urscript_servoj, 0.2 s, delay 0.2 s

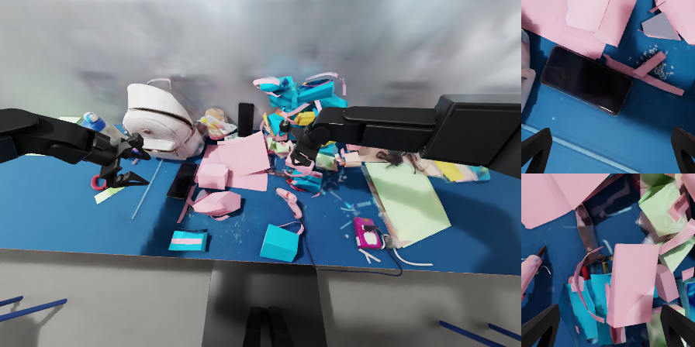R joints -67 34 96 -92 -65 -1 59, 559 -109 147, 17 17 -97, 89 -46 7, 77. L joints 64 -72 -90 85 50 -51 -25, 475 376 176, 12 -40 -91, -96 -29 0, 90. Torso joints 38. Base. Camera 218 26 602, 50 0 -87, 1 -100 0
servoj([-1.1719, 0.6000, 1.6821, -1.6094, -1.1405, -0.0158, 1.0266]) # right
rq_move(57) # right
servoj([1.1205, -1.2564, -1.5627, 1.4893, 0.8706, -0.8870, -0.4291]) # left
rq_move(25) # left
set_torso([0.038])
set_base([0.000, 0.000, 0.0000])

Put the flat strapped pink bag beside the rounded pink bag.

servoj([-1.1716, 0.6224, 1.6760, -1.5913, -1.1442, 0.0004, 1.0100]) # right
rq_move(55) # right
rq_move(21) # left
